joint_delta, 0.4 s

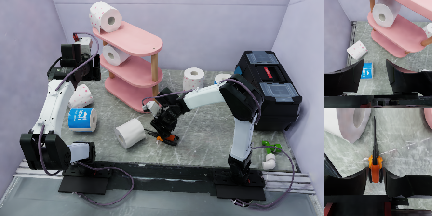R joints 55 98 56 -21 -7 -15, 196 7 36, 16 46 -87, 95 -31 1, 41. L joints 2 48 62 -41 0 0, 278 312 300, 90 2 -43, 2 -100 0, 63. Camera -520 -30 884, 72 4 -69, 6 -100 0

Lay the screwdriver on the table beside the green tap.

R499489499460497495459 L500500500500500500501
